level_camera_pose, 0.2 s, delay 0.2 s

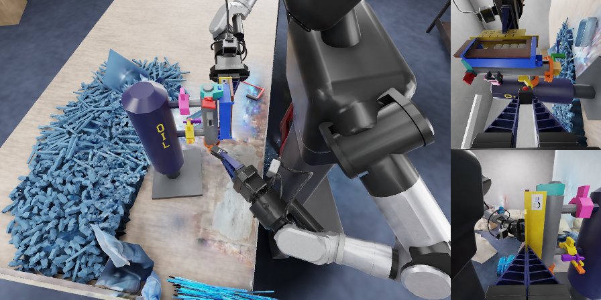R 16 549 532, 6 0 -100, -100 0 -6, 3. L -5 620 369, -60 -12 79, -8 99 9, 24. Camera 887, 0 85 53, 100 0 0
R504637383506500400400500494003 L499655342440488579492599509024

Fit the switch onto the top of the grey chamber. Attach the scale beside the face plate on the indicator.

R504637381506500400400500494000 L499655342440488579492599509000
